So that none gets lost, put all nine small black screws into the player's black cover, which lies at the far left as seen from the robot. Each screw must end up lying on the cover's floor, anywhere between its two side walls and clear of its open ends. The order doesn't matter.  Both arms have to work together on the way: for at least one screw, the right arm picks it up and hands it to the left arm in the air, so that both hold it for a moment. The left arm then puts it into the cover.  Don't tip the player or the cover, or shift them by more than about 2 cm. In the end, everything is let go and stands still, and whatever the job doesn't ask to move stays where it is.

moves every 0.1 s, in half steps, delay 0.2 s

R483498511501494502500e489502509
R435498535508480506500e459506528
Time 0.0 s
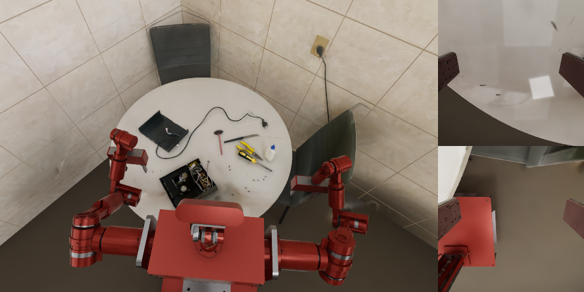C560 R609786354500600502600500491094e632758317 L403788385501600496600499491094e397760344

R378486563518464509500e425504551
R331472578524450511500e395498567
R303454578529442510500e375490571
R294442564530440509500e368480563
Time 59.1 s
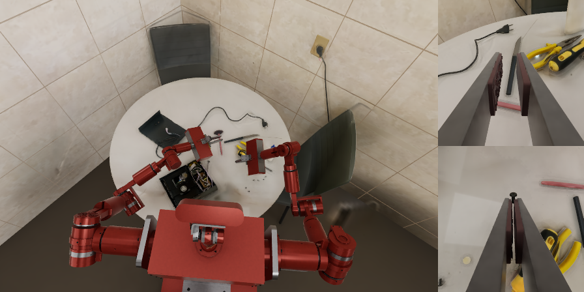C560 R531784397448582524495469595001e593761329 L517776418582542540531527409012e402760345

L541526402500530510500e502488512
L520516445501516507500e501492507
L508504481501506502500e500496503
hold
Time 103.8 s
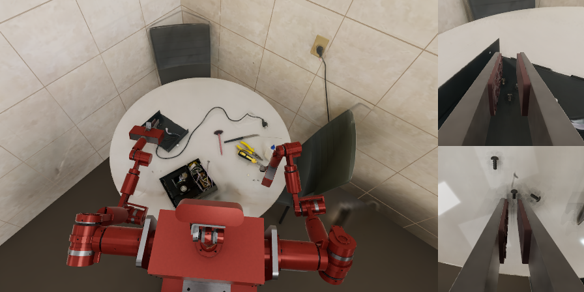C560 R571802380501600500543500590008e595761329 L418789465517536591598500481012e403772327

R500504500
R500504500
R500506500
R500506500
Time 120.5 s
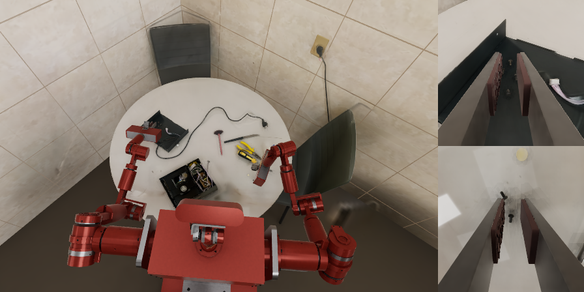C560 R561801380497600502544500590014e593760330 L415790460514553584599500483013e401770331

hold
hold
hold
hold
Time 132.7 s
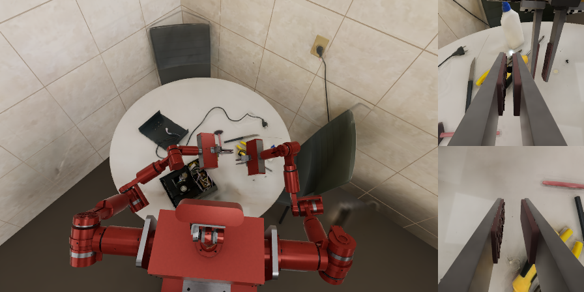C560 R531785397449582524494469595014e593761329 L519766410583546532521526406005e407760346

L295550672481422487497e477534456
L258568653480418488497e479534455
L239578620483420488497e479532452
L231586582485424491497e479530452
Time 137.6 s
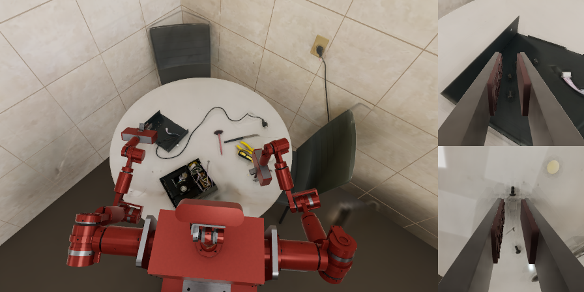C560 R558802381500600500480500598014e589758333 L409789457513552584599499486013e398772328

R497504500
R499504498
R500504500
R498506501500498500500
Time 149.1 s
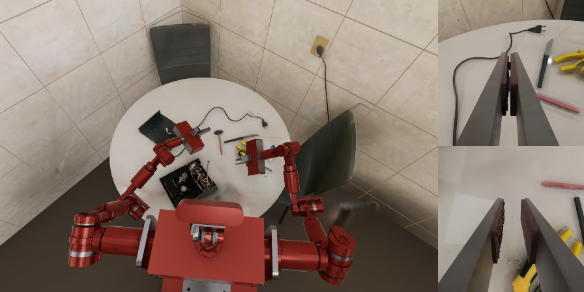C560 R531784397448582524494469595014e593761329 L482772446562536570572510431001e405767335

L264584553492438491500e490528446
L296576522493450495500e493522454
L346560504496462495500e495516463
L412538497499478498500e497510477
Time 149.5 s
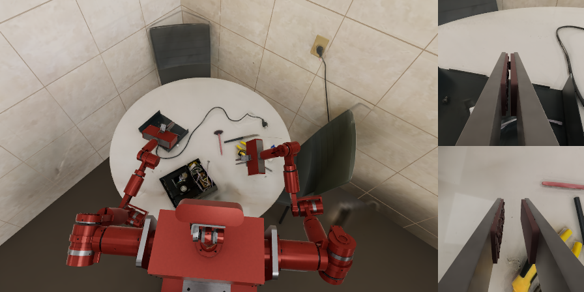C560 R531784397448582524494469595014e593761329 L432789459527537589596500470001e403773325

L467512498498494501500e499504493
L494502499
hold
hold
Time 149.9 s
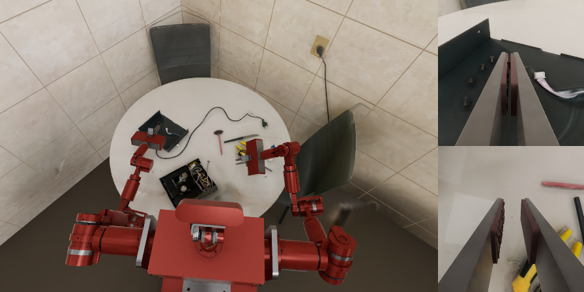C560 R531784397448582524494469595014e593761329 L421795458519538590598499479001e402775321

hold
L500512500
L500524500
L500530500
L500526500
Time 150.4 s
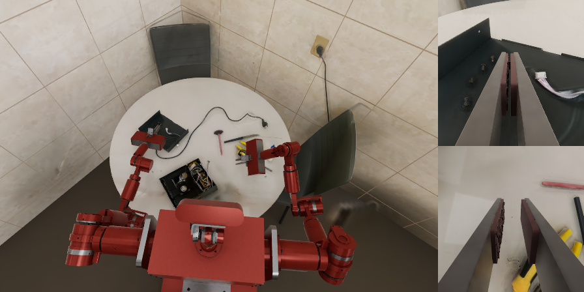C560 R531784397448582524494469595014e593761329 L421797459519538590598499479001e403775321

L500514500
L500508500
L500508500
L500506500500500500514
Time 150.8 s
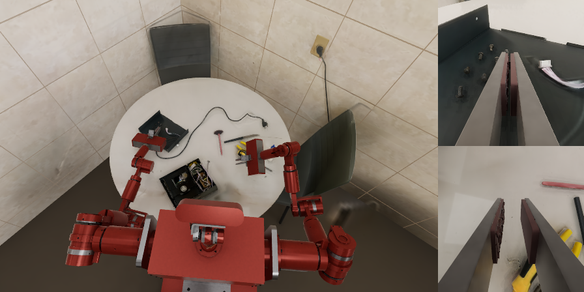C560 R531784397448582524494469595014e593761329 L421800459519538591598499479001e403775321

L500502500500500500511
hold
hold
hold
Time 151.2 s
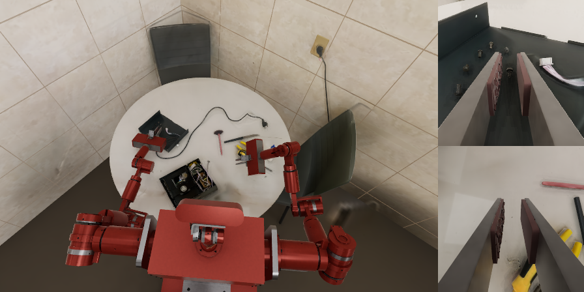C560 R531784397448582524494469595014e593761329 L421801459519538591598499479012e403775321

hold
L500484500
L500468500
L502450499
L500438500
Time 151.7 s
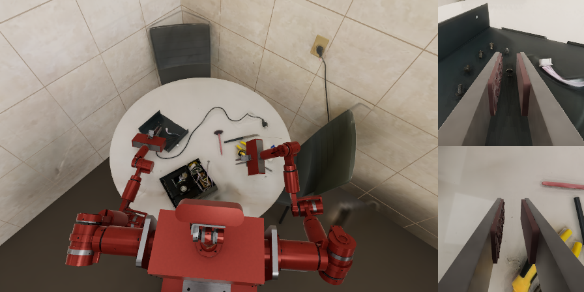C560 R531784397448582524494469595014e593761329 L421798459519538590598499479012e403775321

L500464500
L500490500
hold
hold
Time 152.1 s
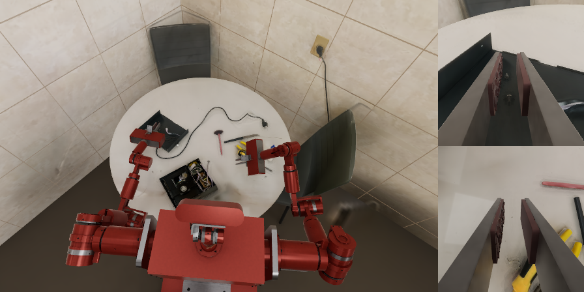C560 R531784397448582524494469595014e593761329 L421789459519537591598500479012e402775322

hold
R507506499500498497500e503500500
R524518498501492489500e501498502
R547532498502484477500e501496504
R566544495502478467500e503494507
R581546491501474460500e503492507
R594546485497470458500e503492507
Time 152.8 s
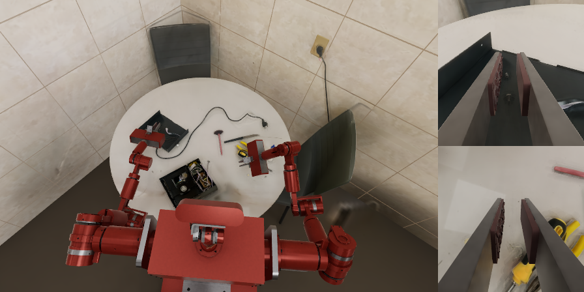C560 R540791396459589520479470593014e593760330 L421789459519537591598499479012e402775322

R597540480493470459500e505492509
R594532475490470462500e505492509
R589522474488472466500e503492507
R575514475487476472500e502494506
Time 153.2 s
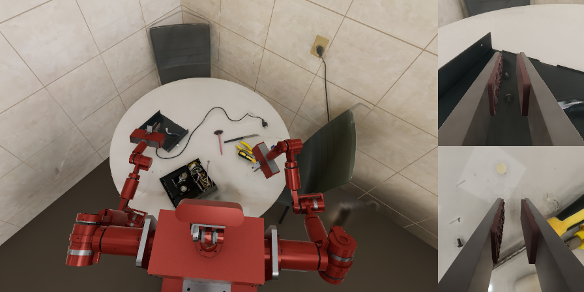C560 R560799392485598509450484585014e594758332 L421789459519537591598499479012e402775322

R556508480489482480500e502494506
R534504488493490488500e503496503
R513502494496498495500e501498502
hold
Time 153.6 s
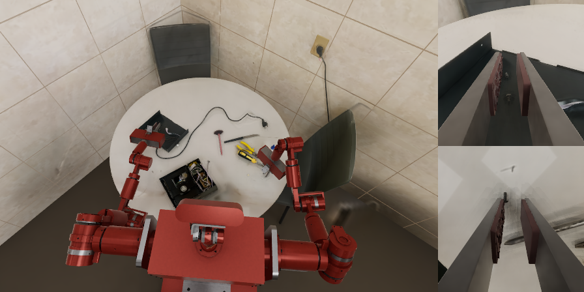C560 R572802388499600501438499578014e594757333 L421789459519537591598499479012e402775322

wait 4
R500504500
R499506498
R500504497
R500504500
R500504500
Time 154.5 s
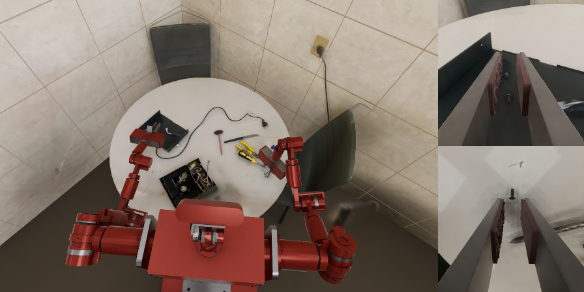C560 R573802387500600500438500578014e594757333 L421789459519537591598499479012e402775322

R500504500
R499504498
R499504498500502500500
R502504499
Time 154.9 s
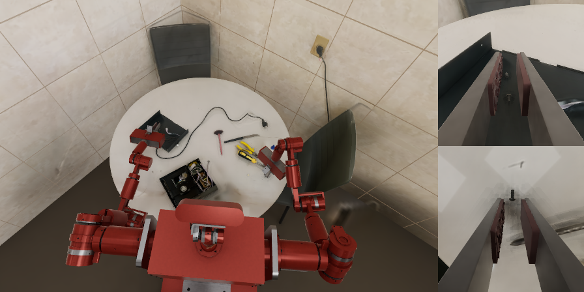C560 R573803387500600500438500578014e594758333 L421789459519537591598499479012e402775322

R502504499
R499504498
R500504500
R500504500
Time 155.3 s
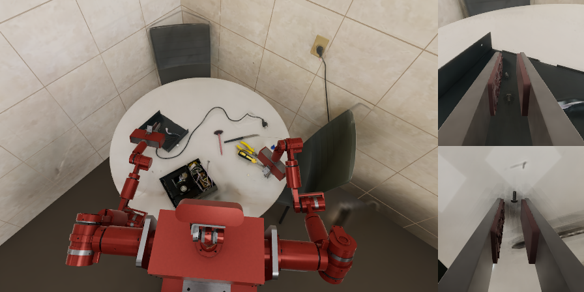C560 R573804387500600500438500579014e594758332 L421789459519537591598499479012e402775322

R500506500e489506493
R500506500e489506493
R500500500
R500500500
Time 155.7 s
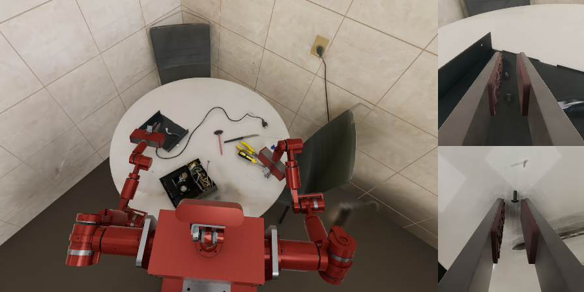C560 R573804387500600500439500579014e593758332 L421789459519537591598499479012e402775322

R499500498
R500498500
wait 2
R497498500
R497496500
R497496500
R496498501
R497500500
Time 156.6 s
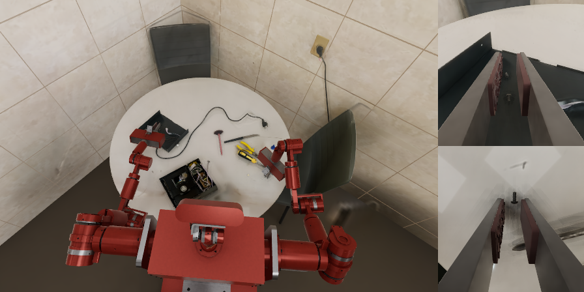C560 R573804387500600500439500579014e593759332 L421789459519537591598499479012e402775322

R497502500
R500504500
R500504500
R500504500
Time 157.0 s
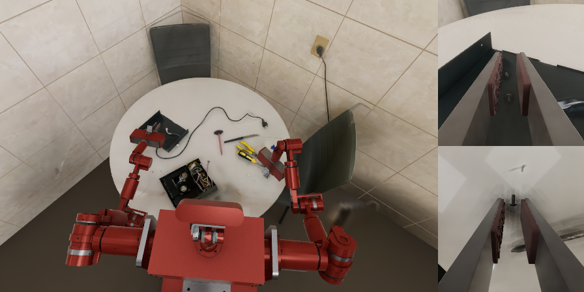C560 R572804387500600500438500579014e593759332 L421789459519537591598499479012e402775322

R500500500
R500500500
R500500500
R500496500
R500496500
hold
R500498500500500500486
R500498500500500500486
hold
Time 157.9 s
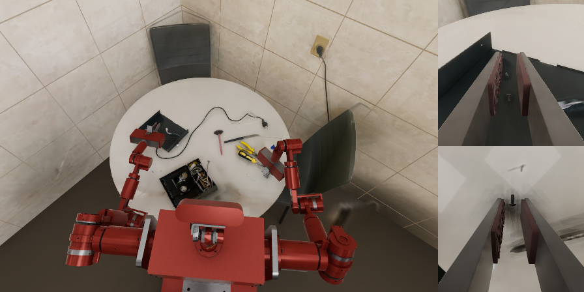C560 R572804387500600500438500579004e592759332 L421789459519537591598499479012e402775322

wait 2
R500492500
R500484500
R500478500
R500472500
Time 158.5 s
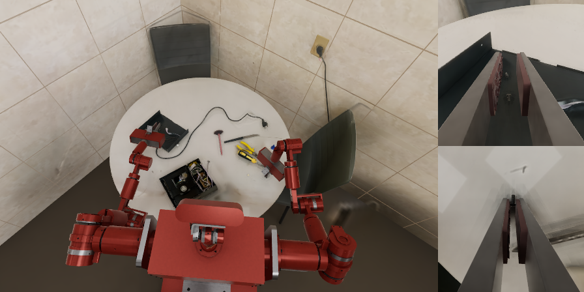C560 R572803387500600499438501579004e593758332 L421789459519537591598499479012e402775322

R500482500
hold
hold
hold
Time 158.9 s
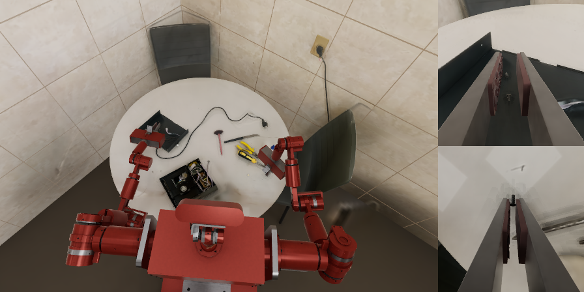C560 R572800387501600500438501579004e593757333 L421789459519537591598499479012e402775322

R493500503501502502496e500500500
R476500512505508509496e500502497
R455496521511514517496e501506494
R435490527515522524496e501508492
R422486528512526531496e501508492
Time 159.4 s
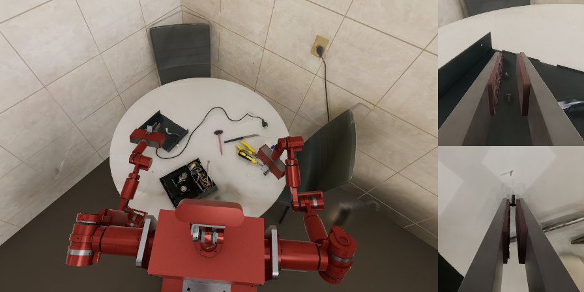C560 R567799389494600504444493582004e593757333 L421789459519537591598499479012e402775322

R411478526511528535496e501508492
R404468524509530539496e500510490
R407460519506530542496e501510489
R415456513500528541496e502510490
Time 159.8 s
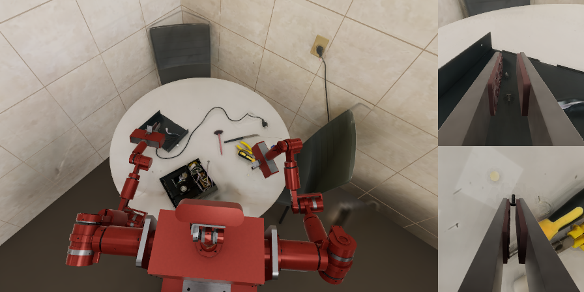C560 R548794395470594517468474591004e593759331 L421789459519537591598499479012e402775322

R427458505499522537496e501508492
R446466503499516527496e501506492
R470480501497508515496e500502497
R487492500498502507496e500500500
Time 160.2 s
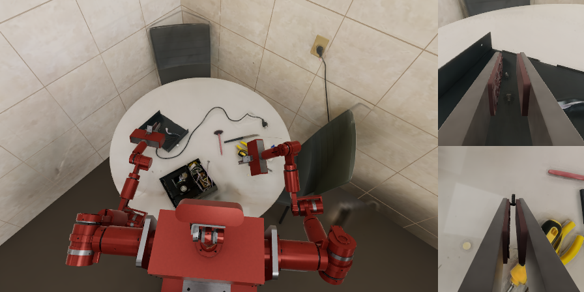C560 R533785397450583524492469595004e593760330 L421789459519537591598499479012e402775322

hold
hold
hold
hold
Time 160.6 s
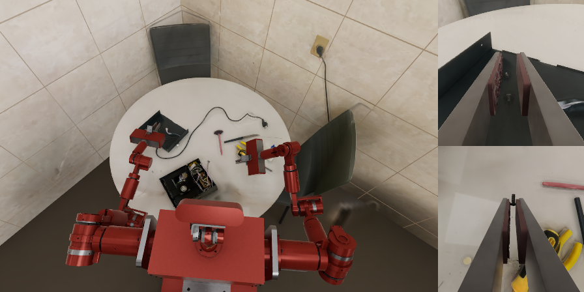C560 R531784397448582523494469595004e593761329 L421789459519537591598499479012e402775323

L514494501503502500500e503500503
L557480503504514502500e502496512
L612466502505528503500e499490524
L661450492507540505500e498484535
L698442473509550508500e498478542
L714446447510558510500e498476545
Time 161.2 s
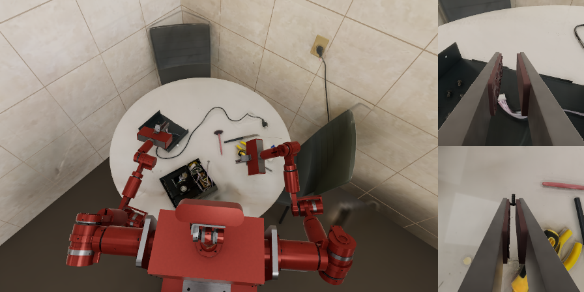C560 R531784397448582523494469595004e593761329 L444784458536535587592503461012e403773327

L726452417511564514500e499470550
L719464389511566517500e500468551
L694484368511564520500e501466548
L666502352509562521500e500466544
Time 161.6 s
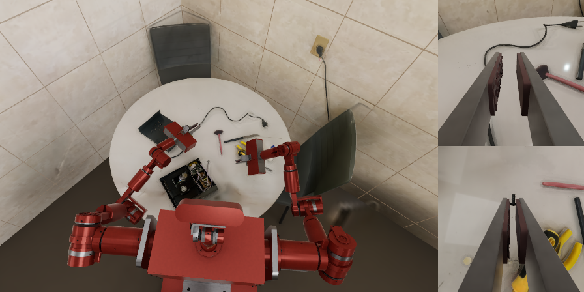C560 R531784397448582523494469595004e593761329 L491774441568535565564515424012e402767337

L635518346509558521500e502466540
L600530357508552519500e501470533
L567534376504544517500e501474527
L541528408503530513500e501480520
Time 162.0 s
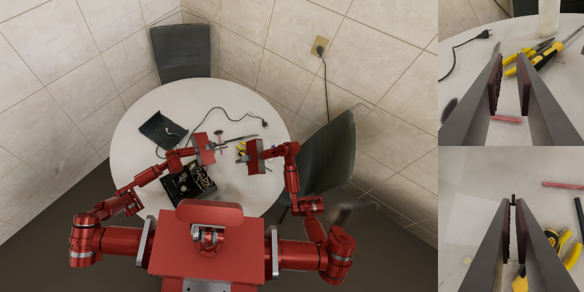C560 R531784397448582523494469595004e593761329 L522777409584543533522528407012e403760345

L520518448503516507500e499488511
L506506482503506503500e499494506
hold
hold
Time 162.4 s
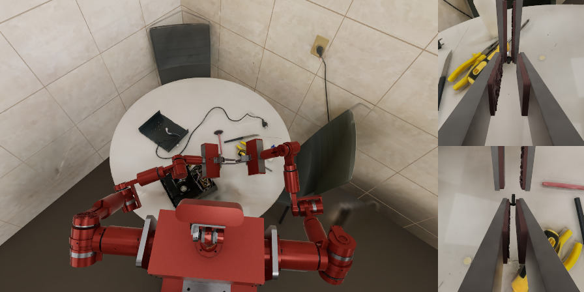C560 R531784397448582523494469595004e593761329 L527782396585549521506530405012e403757349

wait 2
L503500500
L503502500
L504502502
L504502502e527524476
L504500502e532530469
L506502501
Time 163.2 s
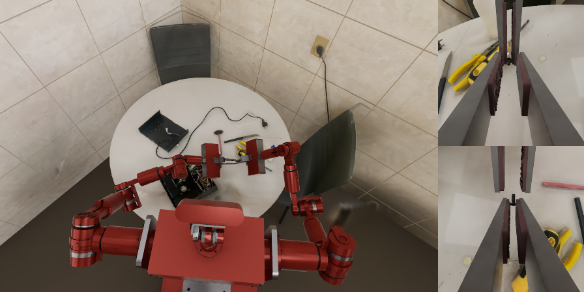C560 R531784397448582523494469595004e593761329 L528781397585548522507532405012e404758348

L507502499
L506502501
L504502502e520512486
L504502502e522512482
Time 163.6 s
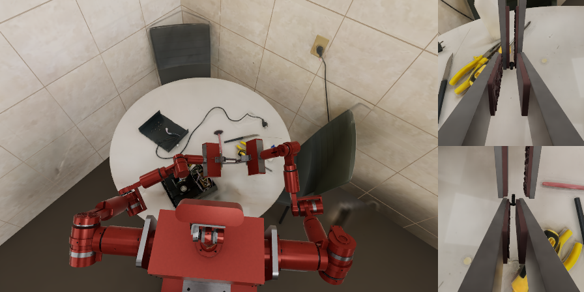C560 R531784397448582523494469595004e593761329 L529782397585548521506531405012e408761345

hold
hold
hold
hold
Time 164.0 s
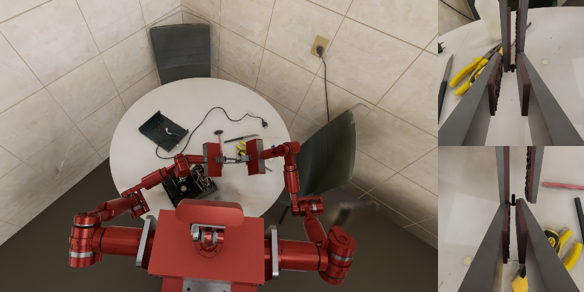C560 R531784397448582523494469595004e593761329 L530781397585548521506531405012e410762343

L502502499
L499504498
L499504498
L500504497
L500504497
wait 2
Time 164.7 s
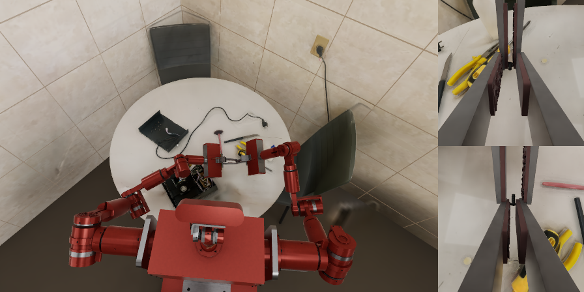C560 R531784397448582523494469595004e593761329 L530782397585548521506531405012e410763342

hold
hold
L500500500500500500488
L500500500500500500488
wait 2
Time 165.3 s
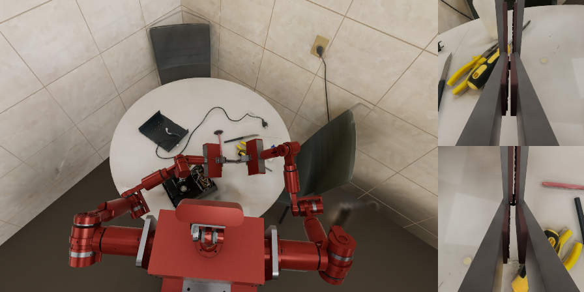C560 R531784397448582523494469595004e593761329 L530782397585548521506531405001e410763342

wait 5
R500500500500500500540
R500500500500500500540
R500500500500500500529
R500500500500500500509
hold
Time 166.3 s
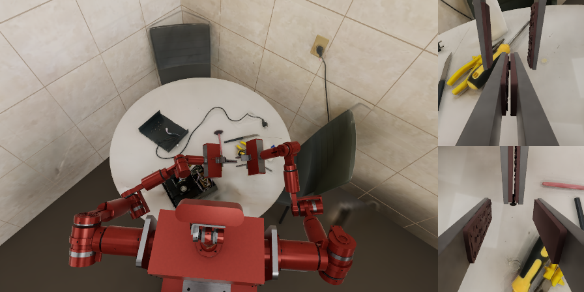C560 R531784397448582523494469595045e593761329 L530782397585548521506531405001e410763342

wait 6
L498478494
L497456487
L486428499
L473408514
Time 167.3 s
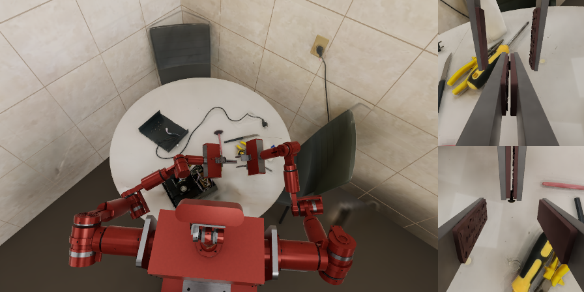C560 R531784397448582523494469595046e593761329 L529779395585548521506530405001e410762344

L481442515
L497486505
hold
hold
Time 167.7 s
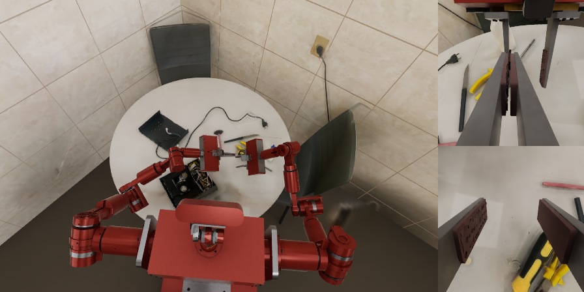C560 R531784397448582523494469595046e593761329 L526766397585548522506531405001e408758347

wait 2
L493498513497496497500e499502498
L472496554494480492500e494512489
L441498605491460486500e491522476
L403506644489446480500e488534463
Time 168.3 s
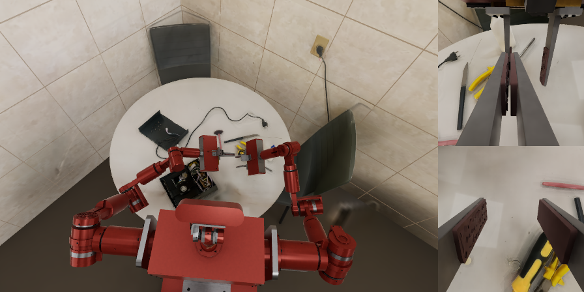C560 R531784397448582523494469595046e593761329 L524766402585546525513529405001e408760345

L358522665487434477500e485540450
L312540666485424476500e483544441
L273560649485420479500e481544435
L248576618489422483500e484540433
